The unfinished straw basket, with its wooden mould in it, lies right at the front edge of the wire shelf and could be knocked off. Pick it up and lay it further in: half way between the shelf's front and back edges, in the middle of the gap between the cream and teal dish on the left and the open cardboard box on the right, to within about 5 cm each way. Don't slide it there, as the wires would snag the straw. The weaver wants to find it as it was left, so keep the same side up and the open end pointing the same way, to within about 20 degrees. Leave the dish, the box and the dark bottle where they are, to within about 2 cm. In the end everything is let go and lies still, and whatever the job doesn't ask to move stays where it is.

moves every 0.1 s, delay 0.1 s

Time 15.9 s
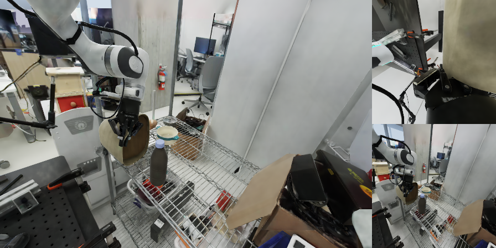C529 R453596368493588453568539562011e413472310

R497504497499500500490
R497504497499500500490
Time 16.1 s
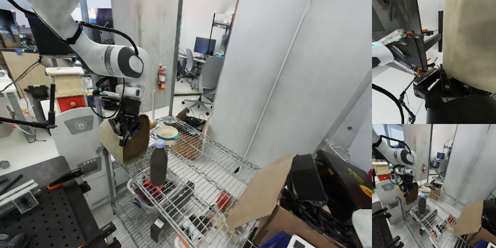C529 R453596369493588453569539562011e413472310

R497501497
R497498497
R498488498
R499478499
R502467502
R506457507
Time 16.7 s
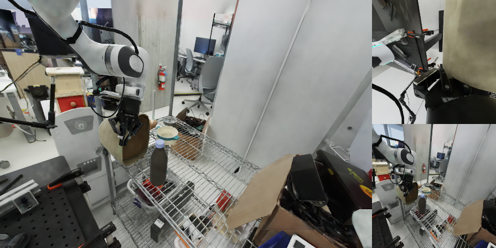C529 R453595368493587452569539561011e413472310

R505462507
R502470504
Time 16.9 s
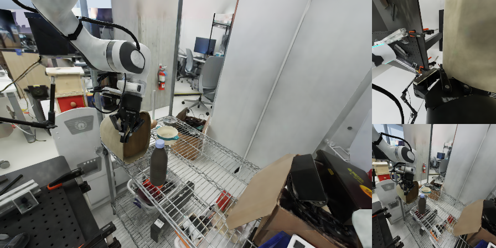C529 R455591369493587451569539560011e412472309

R499480501
R497486499
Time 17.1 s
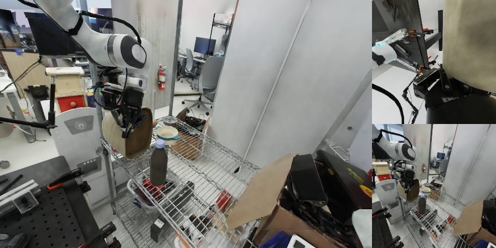C529 R456588370493587452570539560011e412471309

R496488498
R496488499501498501490
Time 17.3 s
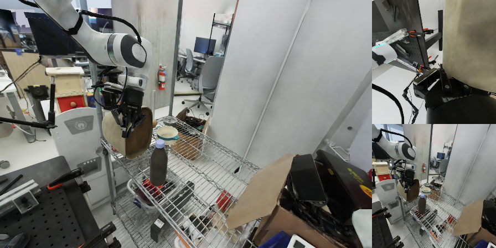C529 R456588370493587451570539560011e412471309

R497489499
R498491498
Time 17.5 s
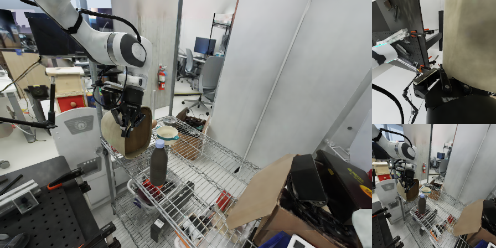C529 R455587370493587452569539561011e412471309

R499494497
R500499496
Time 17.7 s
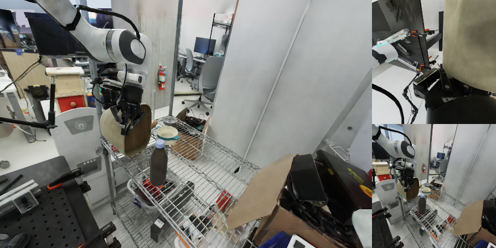C529 R455585371493588452569539561011e411470308

R500502496
R500504497
